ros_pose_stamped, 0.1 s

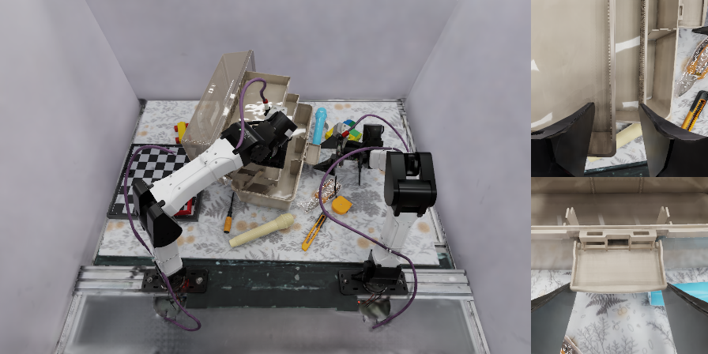R 417 -164 84, 24 95 -20, 97 -24 0, 89. L 301 11 237, 63 -11 -77, -21 -98 -3, 48. Camera -190 -3 947, 52 3 -86, 1 -100 -2
right_pose: {position: {x: 0.4167, y: -0.1637, z: 0.0837}, orientation: {x: -0.610, y: -0.477, z: -0.499, w: 0.388}}
right_gripper: {position: 0.0887}
left_pose: {position: {x: 0.3011, y: 0.0110, z: 0.2371}, orientation: {x: 0.935, y: -0.103, z: 0.340, w: 0.022}}
left_gripper: {position: 0.0484}

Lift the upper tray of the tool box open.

right_pose: {position: {x: 0.4156, y: -0.1656, z: 0.0826}, orientation: {x: -0.613, y: -0.479, z: -0.499, w: 0.382}}
right_gripper: {position: 0.0774}
left_pose: {position: {x: 0.3004, y: 0.0117, z: 0.2477}, orientation: {x: 0.928, y: -0.096, z: 0.358, w: 0.039}}
left_gripper: {position: 0.0110}
